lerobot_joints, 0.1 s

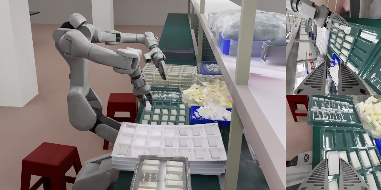R joints -3 -34 -98 -131 90 -58 -29, 372 105 63, 25 43 -87, 97 -12 22, 34. L joints 78 78 6 -77 23 -79 -18, 465 260 198, 33 -81 -49, -18 45 -87, 38. Camera 523 -1769 808, -9 93 -34, 100 10 0
{"right_j1.pos": -2.6, "right_j2.pos": -34.5, "right_j3.pos": -97.6, "right_j4.pos": -130.8, "right_j5.pos": 89.9, "right_j6.pos": -58.0, "right_j7.pos": -28.9, "right_grip.pos": 28, "left_j1.pos": 77.8, "left_j2.pos": 77.8, "left_j3.pos": 6.0, "left_j4.pos": -76.6, "left_j5.pos": 22.9, "left_j6.pos": -79.1, "left_j7.pos": -18.2, "left_grip.pos": 32}

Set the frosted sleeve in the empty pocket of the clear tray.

{"right_j1.pos": -3.4, "right_j2.pos": -34.3, "right_j3.pos": -98.3, "right_j4.pos": -130.5, "right_j5.pos": 88.5, "right_j6.pos": -57.5, "right_j7.pos": -28.5, "right_grip.pos": 20, "left_j1.pos": 77.8, "left_j2.pos": 77.8, "left_j3.pos": 6.0, "left_j4.pos": -76.6, "left_j5.pos": 22.9, "left_j6.pos": -79.1, "left_j7.pos": -18.2, "left_grip.pos": 33}
